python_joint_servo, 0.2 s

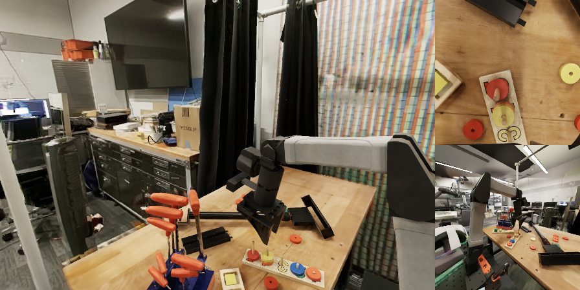R joints 0 101 94 -70 -1 -6, 331 -1 102, 21 2 -98, 12 -99 1, 56. Camera 75 452 492, 69 -68 -25, -71 -71 -2
arm.servo_j([0.005, 1.767, 1.637, -1.226, -0.014, -0.112])
arm.gripper.move(0.056)

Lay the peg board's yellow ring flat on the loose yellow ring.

arm.servo_j([0.010, 1.807, 1.644, -1.259, -0.022, -0.124])
